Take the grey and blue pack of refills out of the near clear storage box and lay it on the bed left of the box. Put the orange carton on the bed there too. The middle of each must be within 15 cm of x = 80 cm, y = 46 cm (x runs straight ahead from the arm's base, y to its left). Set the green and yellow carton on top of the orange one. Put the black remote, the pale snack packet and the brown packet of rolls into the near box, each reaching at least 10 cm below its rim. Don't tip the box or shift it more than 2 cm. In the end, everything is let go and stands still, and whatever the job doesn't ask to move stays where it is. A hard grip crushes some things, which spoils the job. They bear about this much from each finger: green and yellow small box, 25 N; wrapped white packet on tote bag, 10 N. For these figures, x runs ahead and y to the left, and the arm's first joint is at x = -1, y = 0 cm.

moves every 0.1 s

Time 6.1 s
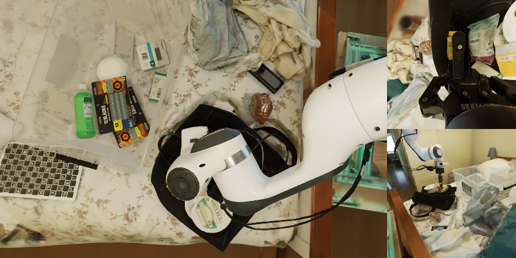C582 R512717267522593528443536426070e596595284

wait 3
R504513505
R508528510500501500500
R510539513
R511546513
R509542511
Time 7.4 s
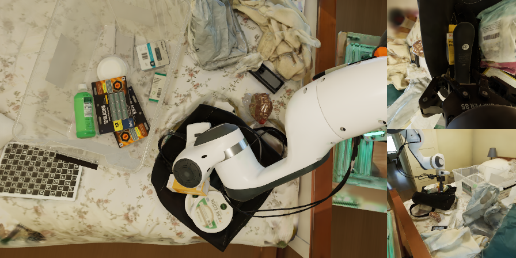C582 R516734273525592529443538428070e591599284

R501501499498500503460
R501501499498500503460
R502500500499500502460
R503499501499500501460
R502498501499500501460
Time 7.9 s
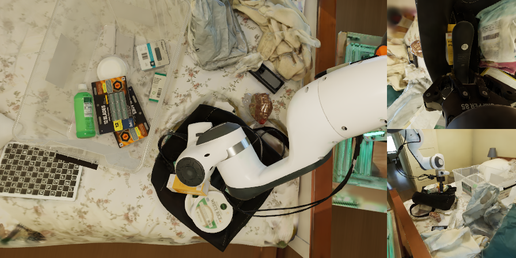C582 R516734272522593528442536427046e592599284

R502499500499500500460
R502498500500500500460
R502498500500500499460
R501498500
R501499500
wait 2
R500483498
R498468496
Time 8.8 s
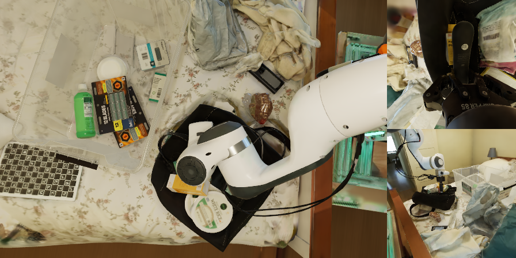C582 R516733272522594528441535427046e593598284

R497460495
R496458494
R497470494
R499483495
R500494496
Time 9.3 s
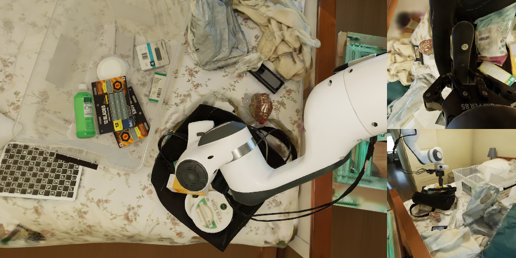C582 R515722272521593529441536428046e597593285

R500500496498500498490
R500501496498500498490
R500501496498500498490
R500501497
R498501498
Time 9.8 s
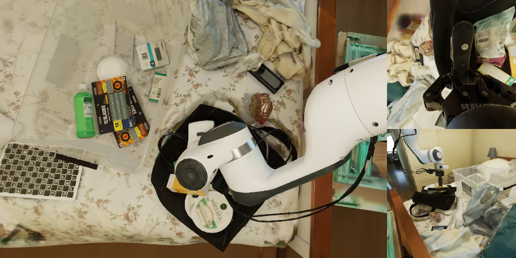C582 R516722271522594528441535427046e597593285

R497500499
R496500500
R497501500
R497502500
R498502500
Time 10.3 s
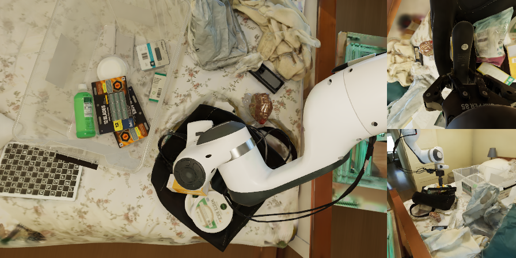C582 R516721271522594527441535427046e597593285

hold
hold
hold
hold
hold
hold
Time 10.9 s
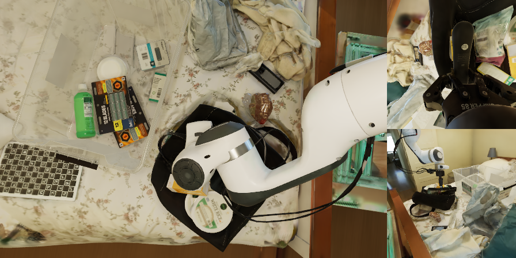C582 R515722271522593528442535427046e596594284

hold
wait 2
R497486502499504501490
R492473503499508503490
R484450505498516505490
R478431508497523508490
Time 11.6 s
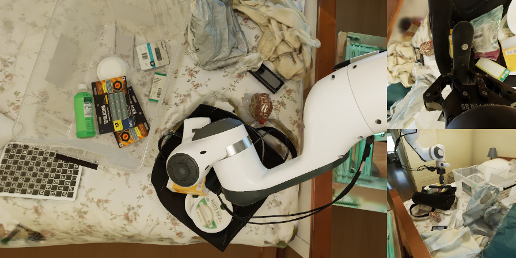C582 R512715271523594524435533432046e598593285

R471419510496528510490
R466415513496532511490
R457422517495534512490
R449430519495536512490
R437446522494536514490
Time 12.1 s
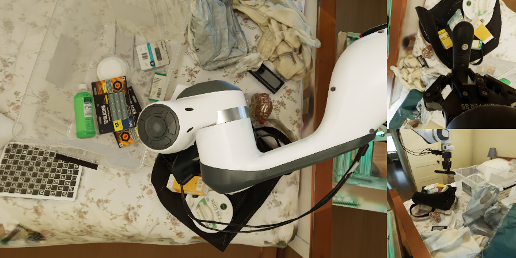C582 R497684276515598511410518460046e602589288

R427459524493536516490
R418477526492535516490
R410491527492534517490
R404506528492535519490
R400516528492536520490
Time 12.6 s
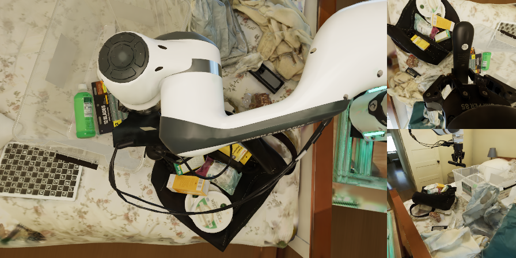C582 R471673286496600499400496499046e593597292

R405530527492537518490
R410539525492537516490
R429558520492537510490
R444573515492536506490
R461585510493535502490
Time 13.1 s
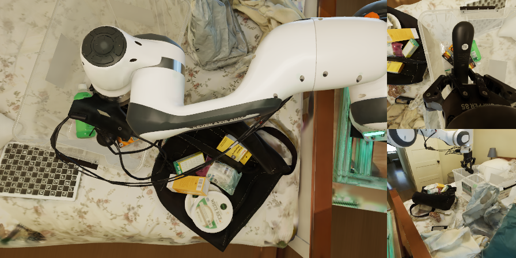C582 R448691292484599495410487541046e580616293

R472590508493534501490
R480591506495525502490
R484589505497517503490
R486582505498511504490
R487575506499508504490
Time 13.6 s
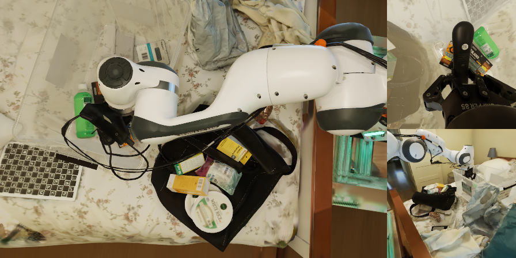C582 R445725292485599494421491560046e573634293

R488561506499506504490
R488550507500506504490
R487538507500505504490
R488530506499505504490
R490522505499505504490
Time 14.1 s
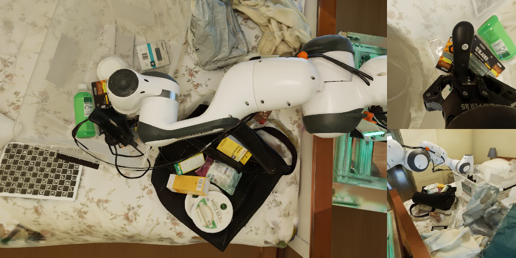C582 R444741293484599495421490561046e571646293

R492518504499505503490
R493513505499505503522
R494510505499505503522
R494508505499505503522
R495507505499505503516
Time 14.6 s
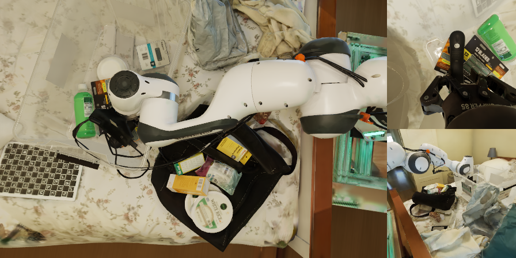C582 R443743293482598495422489562065e571648293

R497508504499504502507
R498508504
R500506503
R500502501
hold
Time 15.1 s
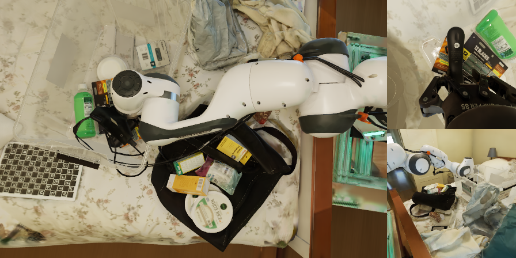C582 R442745294481598495425488565068e571650294

R500498499
R500498499
R500498499
R500498499
R500498499
R500498499
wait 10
R502485500
R502470500
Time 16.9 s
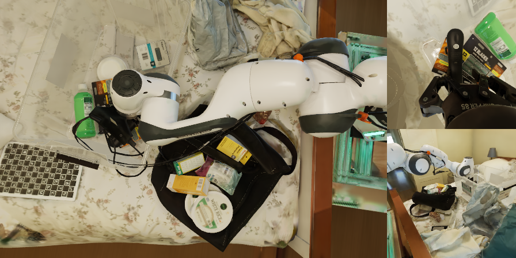C582 R442744294480598495425488564068e571649294

R508455516500500497491
R517444532500500494491
R528457557501501490494
R536475577501501488500
R540493585501502487500
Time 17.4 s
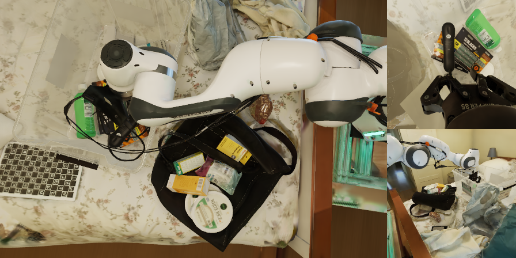C582 R447729308488599494424494565059e572640300

R539504585501502487500
R534507572501502489500
R526505559501501491500
R515503541501500494500
R507503529502500496500
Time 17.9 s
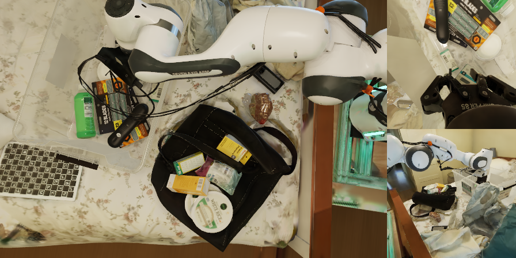C582 R459729333501600493425506566059e573641310

R501504517503500498500
R498505510503500500500
R497505506503500500500
R497503506503500500500
R497502506503500501500
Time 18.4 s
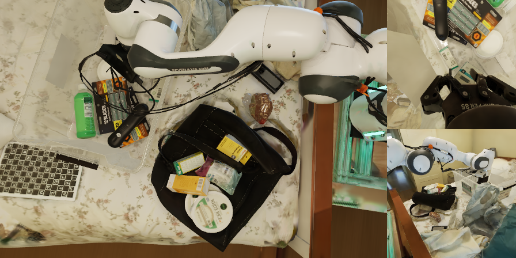C582 R459730335503600492425507566059e573644312

R497502506503500501500e499505499
R498502506
R498502504
R497502502
R497501501
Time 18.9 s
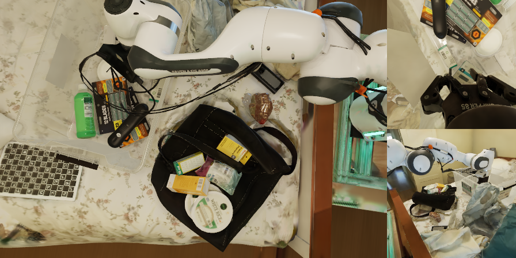C582 R459730336503600495425506566059e573645311

R497500501
R498500501
hold
hold
hold
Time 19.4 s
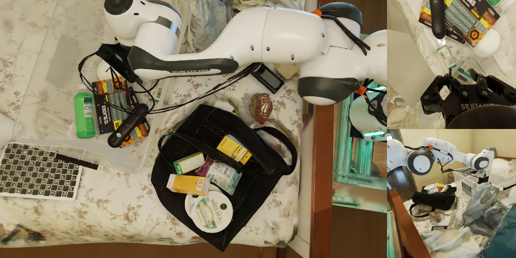C582 R459730337502600495425504566059e573645311

hold
hold
R501511497500501500460
R501522495500501500460
R502532492500501500460
R502538490500501500460
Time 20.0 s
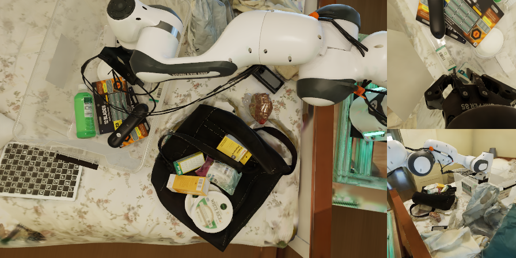C582 R459736336501600496425504566033e573647311

R502538490499502500462
R502536491499502500471
R501531494499502501480
R500526497499502501489
R501517501
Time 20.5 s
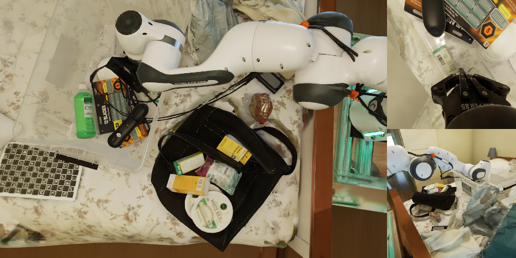C582 R460750335501600496425503566000e572653310

R501509505
R500501511
R498497515499502502500
R495495520500501504500e502500508
R493494522500500505500
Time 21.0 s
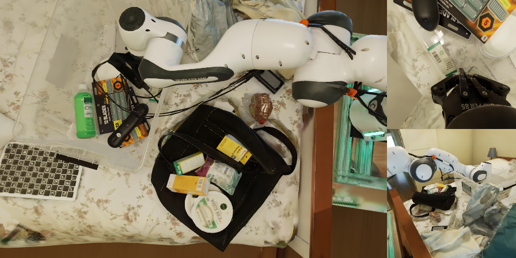C582 R459751340499600497426501567000e573654312

R493494521500500505500
R493495519500499505500
R495496512500499503500
R497497506
R499498501
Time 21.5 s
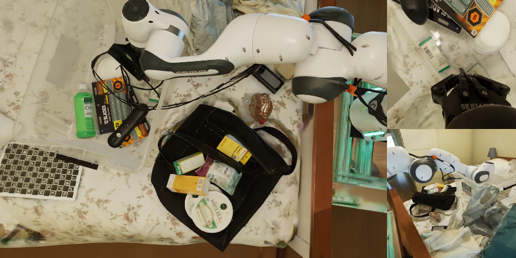C582 R458750345495600498426498567000e573654314

R499498500
hold
hold
hold
hold
R508502497498500497500
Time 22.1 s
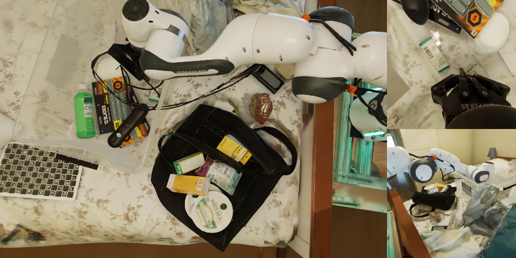C582 R458749345494600498426497567000e573654314

R516506494497500493500
R528507496496500488500
R537507499496500485500
R530505506497500489500e502504507
R521502512498500493500
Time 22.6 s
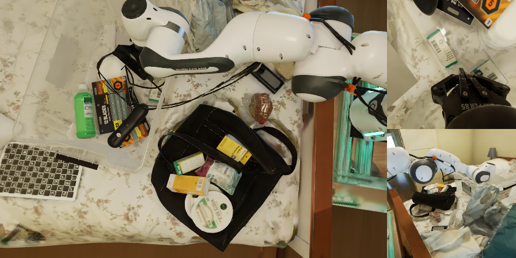C582 R465751345505600494426507567000e573655315

R514501512499500496500
R511500510500500496500
R510498510500500497500
R510497510500500497500
R505494511501501498500
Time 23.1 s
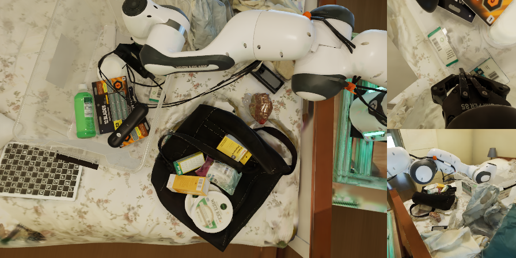C582 R466751345506600493426509566000e574655316

R501490512501501500500
R497486514502501501500
R494484515502501503500
R493482517502501503500
R493481519502501503500
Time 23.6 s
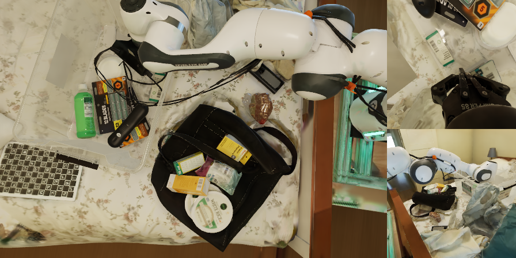C582 R463747347502600494425505566000e574654316

R498481520
R503483520e502489506
R508486522502501498500
R512486524504501497500
R515486527505500496500e501485504
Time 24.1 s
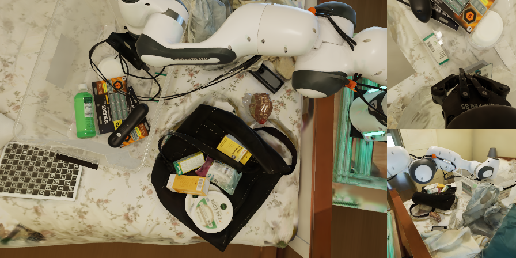C582 R460741350498600495425502567000e574654317

R518486530507500494500
R521488533508500493500
R521489530507501493500
R519489527507500494500
R518489526507500494500
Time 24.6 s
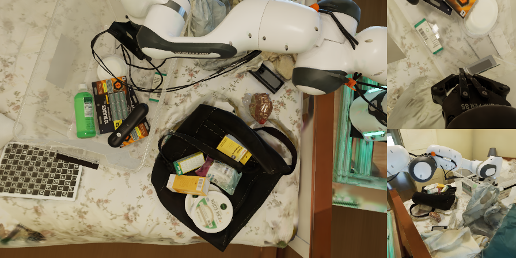C582 R462738361500600503426498567000e574652319

R518491525507500494500
R519493524506500494500
R515480515504500495500
R512467507503500495500
R507466501503513499540
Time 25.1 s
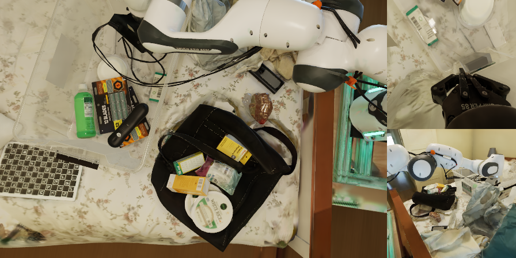C582 R464734368500600509426494567001e575650319

R504470499505526503540
R502480498507540506540
R499488496508547509540
R498494495508546510540
R499496495507544510536
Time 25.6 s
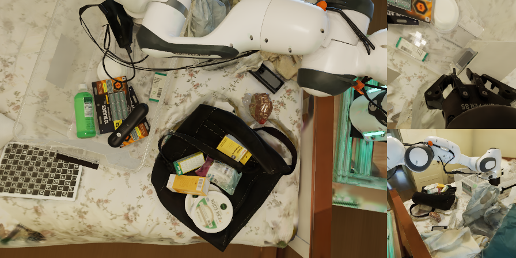C582 R459727368495598519464481591041e574642315

R501496497505538509527
R502496499504533508519
R503496500503525506510
R504496500502519504500
R505496501501513502500
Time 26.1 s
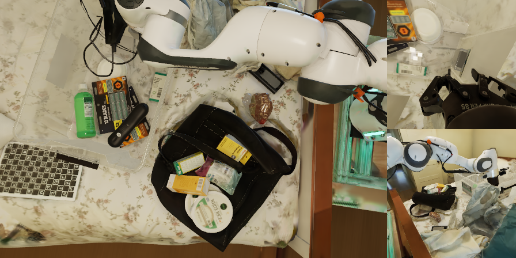C582 R458726367493596526496474596065e573641310

R505498500500508501500e499495491
R506499500500506500500e499495492
R506500500500504500500
R506501500500503499500
R506502500
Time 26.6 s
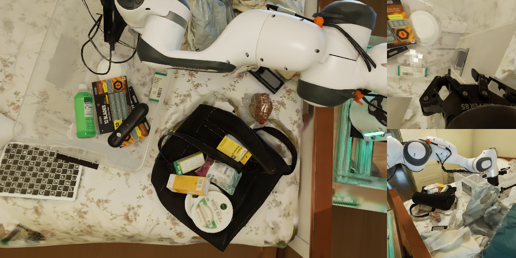C582 R458726367493596526501474596065e573640309

R504500500
R503499501
R503498501
R503498501
R502498501
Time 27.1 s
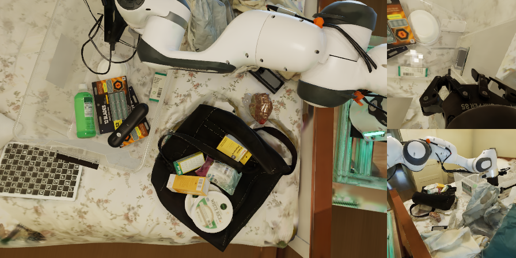C582 R459726367494596526502474597064e573640308

R502498501
R501498502
R501499502
R500499502
R500499502
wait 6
R497510503
R494521503501500501500
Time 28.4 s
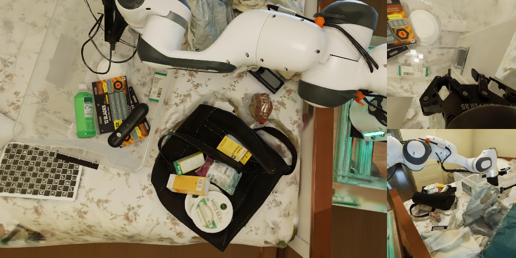C582 R459726367494596526503474597064e573640308

R493528504
R491535504
R490537503
R490536503
R491529502e499535505
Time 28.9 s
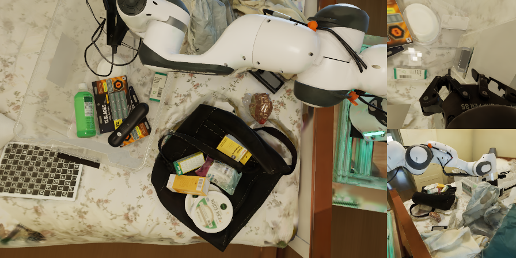C582 R459733368495596526503474596064e572645309

R492521502e499528503
R493515501
R495513501
R496512500501497500460
R497512500501497500460
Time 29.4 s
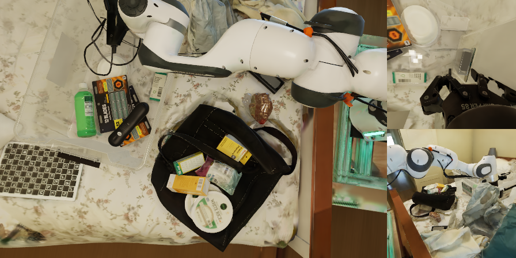C582 R458736369494596526505474596057e572649310

R497511499501497500460
R495508496500497501460
R492504493500498501460
R492501493499498502465
R494501494499499501466
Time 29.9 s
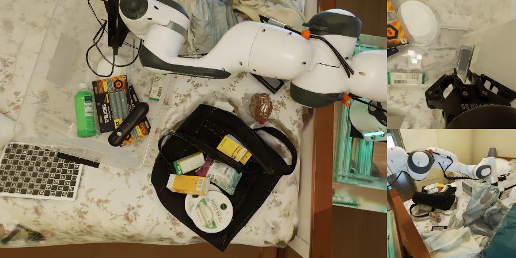C582 R457738369494596527503473596033e572652310

R497501496499499501466
R498501497
R499501497
R499501497
R499501497
R500488487
R500476478
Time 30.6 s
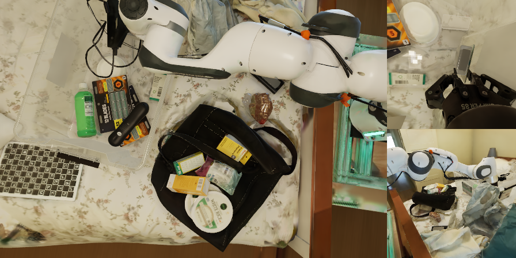C582 R456737368492596527502473596033e572652310

R501469473
R504463473
R508469482e499465472
R511477493500503498490e500472478
R514486500501503498490
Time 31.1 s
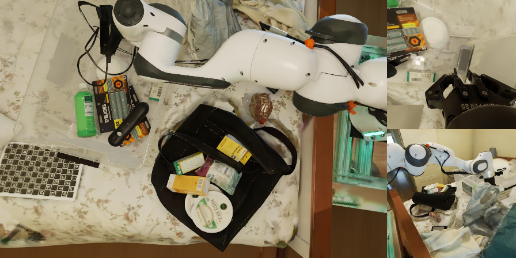C582 R453730359490596526502474597033e572646304

R515492504501502497490
R514492504500502497490
R511491503
R510491502
R510495500
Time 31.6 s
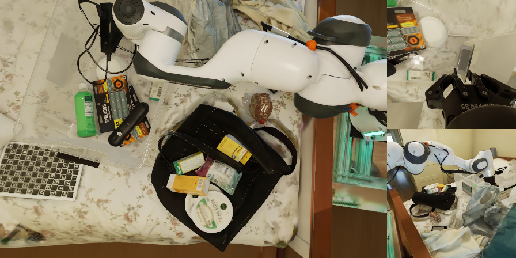C582 R454727360491596527502473596033e572643302

R510501500
R509505501
R506506501
R502504502
R500502501
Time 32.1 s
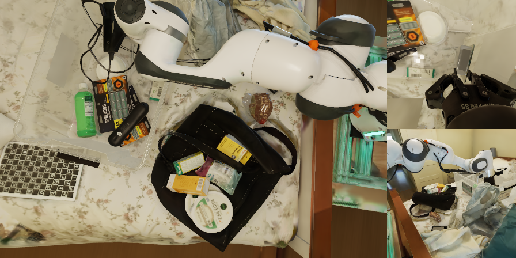C582 R457728360493596526503474597033e572641301

R498500501
R497499501
R497499501
R497499501
R497499501
R498500501
R498500501
hold
R499501502
R499501502
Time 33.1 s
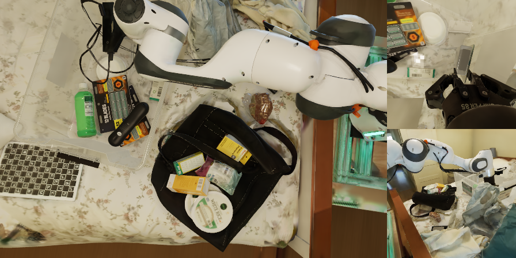C582 R457727360493596526503474597033e572641301

R499502502
R499502501
R499502501
R499502500
hold
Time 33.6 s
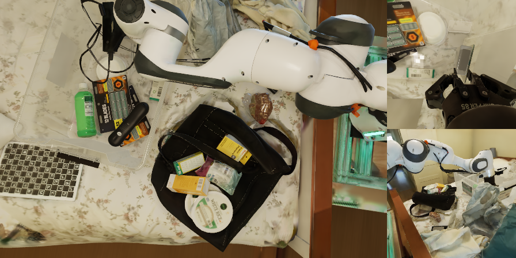C582 R457728360493596526503474597033e572642302

hold
hold
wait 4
R500488492499495501490
R498475485498489502490
R496454471496480504490
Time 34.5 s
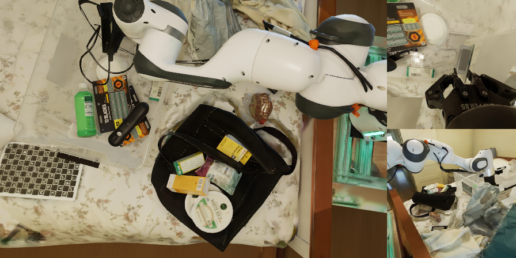C582 R455725360491596526497473596033e572639301

R496436459494473506490
R498425447492470506490
R502421440491469506490
R504421438493475505490
R505424438495480504490
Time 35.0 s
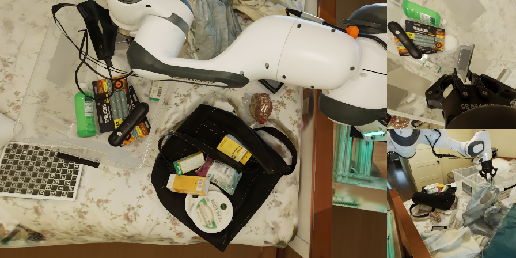C582 R449696345476596517467476591033e577621295

R505429438498484503490
R506434438500486501490
R506442433501487501490
R506449429502487501490
R505461422502487501490
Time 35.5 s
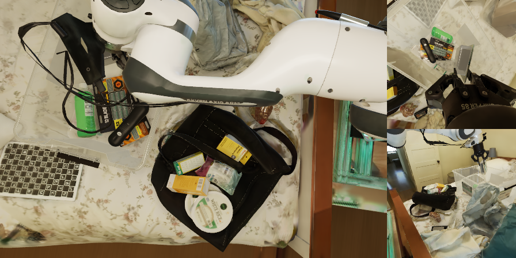C582 R446670321468594514453472584033e584609287

R506470417503486501490
R506481413503486501490
R507488412503486501490
R507495411503487502490
R506499412503488502490
